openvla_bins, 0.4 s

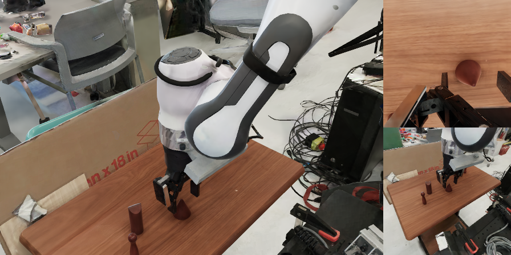R -17 157 912, 0 81 58, -70 42 -58, 65. Camera 703, 0 -81 -58

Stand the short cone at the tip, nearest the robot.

128 132 131 129 127 128 72
